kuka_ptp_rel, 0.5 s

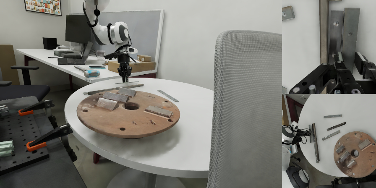R joints 24 59 9 -69 -24 119 39, 643 321 30, 0 -26 -97, -7 96 -25, 22. Camera 150 -499 298, 57 75 -34, 81 -58 9

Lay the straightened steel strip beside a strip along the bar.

PTP_REL {A1 0.16, A2 -0.03, A3 -0.34, A4 -0.19, A5 0.27, A6 0.27, A7 0.03}
GRIP(0.0)
